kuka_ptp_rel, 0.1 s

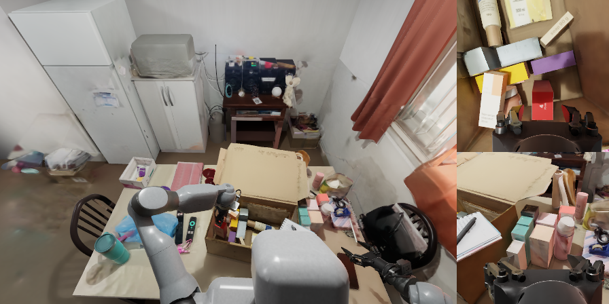R joints 42 -55 -66 123 55 -34 -51, 294 -456 305, 75 30 -60, 36 -93 -2, 89. L joints 120 62 -75 -103 -36 30 56, 437 145 197, 2 5 -100, -92 40 0, 65. Camera -67 71 1271, 70 4 -72, 5 -100 -2

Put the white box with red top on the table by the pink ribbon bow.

L: PTP_REL {A1 1.49, A2 0.04, A3 0.52, A4 0.28, A5 0.44, A6 -0.02, A7 -1.24}
L: GRIP(64.1)
